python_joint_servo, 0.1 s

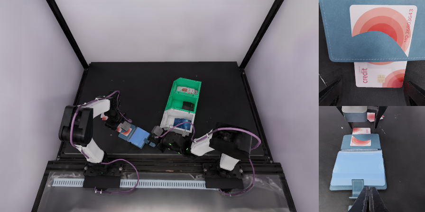R joints 70 96 23 47 8 4, 157 55 73, 44 78 -44, 87 -49 0, 0. L joints -7 95 49 -45 3 110, 251 261 22, -2 -5 -100, -88 47 -1, 64. Camera -182 -3 965, 51 3 -86, 2 -100 -2
right.servo_j([1.226, 1.683, 0.398, 0.828, 0.145, 0.074])
right.gripper.move(0.000)
left.servo_j([-0.127, 1.662, 0.860, -0.780, 0.050, 1.925])
left.gripper.move(0.064)

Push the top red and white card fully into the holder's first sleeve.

left.servo_j([-0.123, 1.675, 0.833, -0.755, 0.049, 1.938])
